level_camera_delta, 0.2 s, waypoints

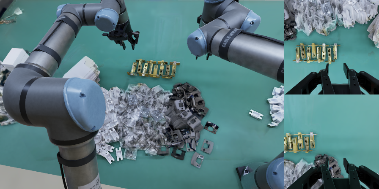R 206 687 574, 1 100 0, 99 -1 -17, 45. L -142 689 670, 5 100 -2, -99 5 16, 45. Camera 868, -9 87 49, 99 11 0

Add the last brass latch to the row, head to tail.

done
